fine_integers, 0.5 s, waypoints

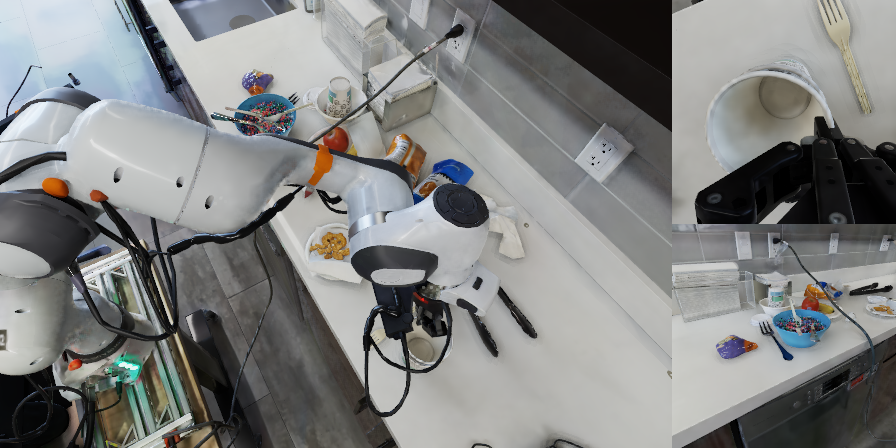R 566 -327 138, -2 -11 -99, 32 94 -12, 3. Camera 313 -444 880, 25 44 -86, 87 -49 0
56616,-32666,13847,-5151,-30886,1830,298

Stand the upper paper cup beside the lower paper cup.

56370,-32893,25569,-5071,-30792,1785,291
